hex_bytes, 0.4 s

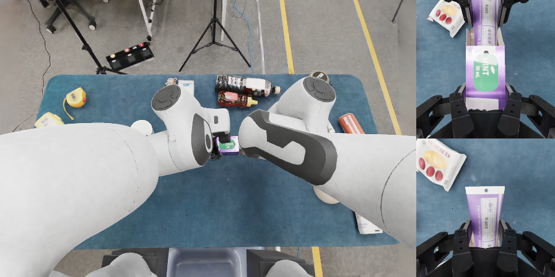R 158 692 253, -19 98 0, 2 0 -100, 40. L 38 697 250, 37 93 1, 3 0 -100, 51. Camera 831, 1 93 37, 100 -1 0

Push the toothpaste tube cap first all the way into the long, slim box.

8038057FF800800800FFC7FC802805800800800DE0
